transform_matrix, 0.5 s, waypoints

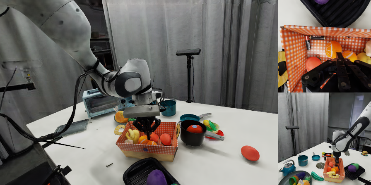R 534 -133 91, -4 -5 -100, -50 87 -2, 0. Camera 174 -476 471, 67 67 -31, 66 -73 -15
matrix: -0.866 -0.497 -0.042 0.534 -0.496 0.867 -0.047 -0.133 0.060 -0.020 -0.998 0.091; gripper: 0.000

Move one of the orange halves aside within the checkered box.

matrix: -0.892 -0.449 -0.042 0.507 -0.449 0.893 -0.027 -0.151 0.049 -0.006 -0.999 0.068
